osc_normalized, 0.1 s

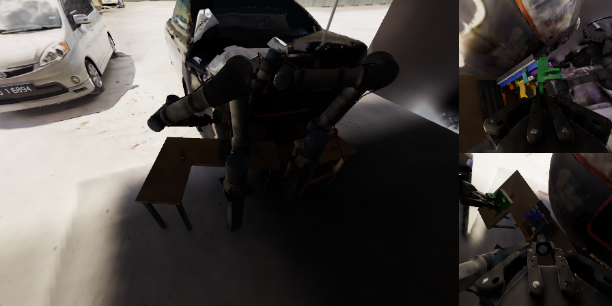R 367 8 895, 9 33 -94, 53 -81 -23, 33. L 374 262 821, 7 -95 -29, -49 -29 82, 9. Camera -509 482 1448, 66 -24 -71, -35 -94 0

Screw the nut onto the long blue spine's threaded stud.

[0.000, 0.000, 0.000, 0.000, 0.000, 0.000, 1.00, -0.006, -0.099, 0.102, -0.070, 0.108, 0.025, 0.99]
